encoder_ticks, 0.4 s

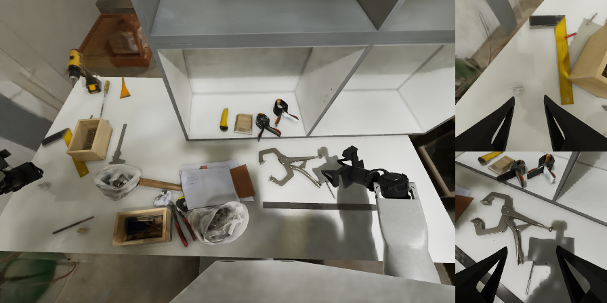R joints 21 -17 -18 111 13 -37 53, 448 -356 114, 61 35 -71, 50 -87 0, 85. L joints 6 88 -50 -73 115 15 -10, 421 821 107, 43 31 -85, 57 -82 0, 50. Torso joints -66. Base. Head 0 62. Camera 159 60 797, 47 0 -88, 0 -100 0
2285,1852,1845,3307,2199,1628,2651,85,2116,3052,1484,1220,3359,2219,1930,50,-66,0,0,2048,2048,2755

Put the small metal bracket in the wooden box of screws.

2285,1852,1845,3307,2199,1628,2651,86,2129,3007,1492,1305,3341,2244,1952,50,-66,0,0,2048,2048,2755
